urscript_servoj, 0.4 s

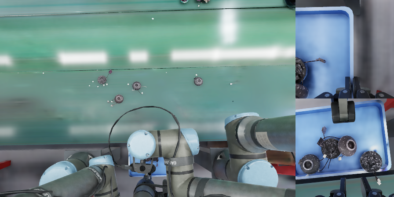R joints 3 -89 -138 -44 93 -83, 101 41 49, -7 0 -100, 8 100 0, 25. L joints -169 -94 -158 -11 99 12, -40 30 -23, 16 -10 -98, -99 0 -16, 6. Camera 143 16 862, 19 1 -98, -2 -100 -2
servoj([0.0519, -1.5451, -2.4151, -0.7630, 1.6174, -1.4423]) # right
rq_move(183) # right
servoj([-2.9453, -1.6424, -2.7661, -0.1964, 1.7210, 0.2071]) # left
rq_move(237) # left

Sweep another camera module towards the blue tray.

servoj([-0.1944, -1.7520, -2.1769, -0.8012, 1.5742, -2.0783]) # right
rq_move(184) # right
rq_move(255) # left
